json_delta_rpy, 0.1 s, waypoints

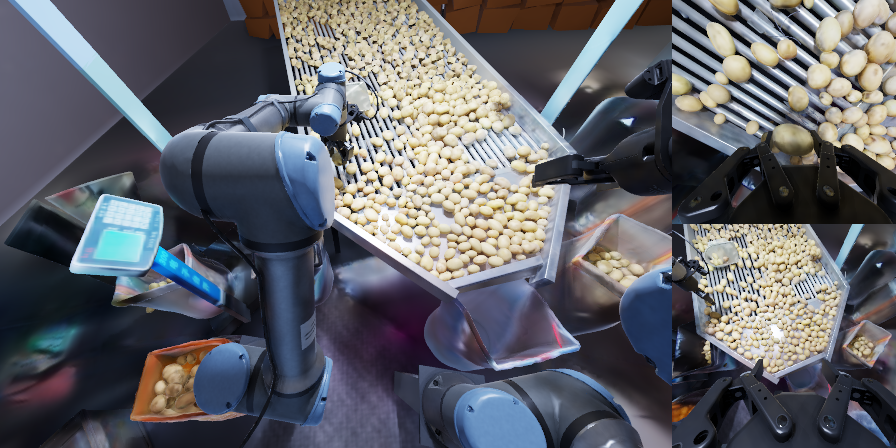R 368 -311 425, 47 -1 -88, 0 -100 2, 88. L 710 134 98, -1 0 -100, -58 -82 1, 60. Camera 68 0 755, 48 13 -87, 15 -99 -7

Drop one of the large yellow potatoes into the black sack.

{"left": {"position": {"x": -69.9, "y": 60.2, "z": 40.0}, "rotation": {"roll": 0.0, "pitch": -0.3, "yaw": 0.0}, "grip": 0.23}}
